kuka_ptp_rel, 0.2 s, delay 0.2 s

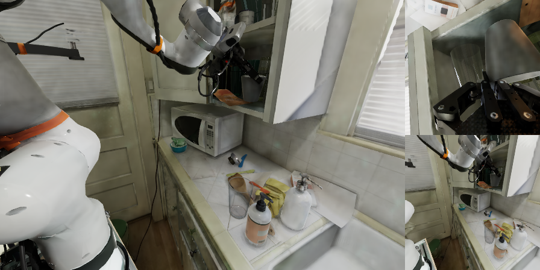R joints -29 -18 26 -127 -39 154 77, 631 -53 480, 67 -41 -61, 66 72 24, 10. Camera 16 -365 511, 66 66 -37, 71 -71 0

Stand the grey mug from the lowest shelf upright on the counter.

PTP_REL {A1 1.52, A2 -3.60, A3 0.26, A4 -2.67, A5 1.94, A6 -0.98, A7 -0.02}
GRIP(0.0)
